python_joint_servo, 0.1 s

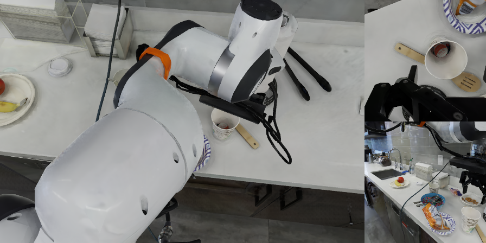R joints -30 15 -1 -101 1 117 -8, 545 -325 209, 0 0 -100, 41 91 0, 88. Camera 167 -207 873, 46 2 -89, 2 -100 -1
arm.servo_j([-0.520, 0.264, -0.022, -1.760, 0.025, 2.045, -0.141])
arm.gripper.move(0.088)

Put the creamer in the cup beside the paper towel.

finish()
